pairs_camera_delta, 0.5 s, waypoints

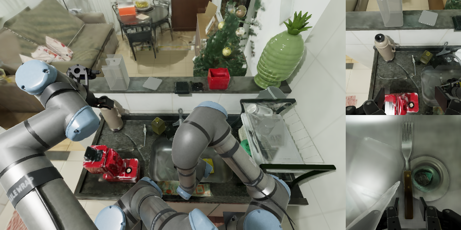R 77 381 1158, 1 56 83, 100 2 -2, 40. L -292 -30 662, 1 17 99, 100 0 -1, 87. Camera 1042, -3 -62 -79

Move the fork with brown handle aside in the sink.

R: position x=+0 y=+15 z=+20 rotation rx=-0.3 ry=+0.0 rz=-0.6 grip=-1 | L: position x=+0 y=+0 z=+0
